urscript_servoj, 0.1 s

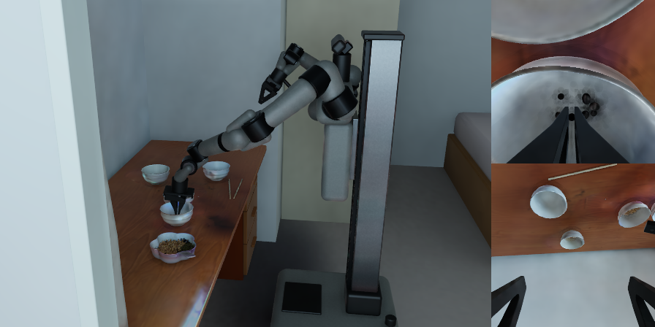R joints 51 82 116 -136 28 -66 -91, 272 -240 370, 55 7 -83, -1 100 8, 89. L joints -55 21 -70 -65 -2 40 -50, 533 137 36, 11 2 -99, -99 -13 -11, 5. Camera 70 1790 845, 12 -93 -34, -99 -13 0
servoj([0.8984, 1.4367, 2.0218, -2.3698, 0.4842, -1.1495, -1.5938]) # right
rq_move(2) # right
servoj([-0.9536, 0.3608, -1.2219, -1.1356, -0.0433, 0.7056, -0.8802]) # left
rq_move(242) # left

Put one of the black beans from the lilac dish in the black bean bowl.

rq_move(222) # left
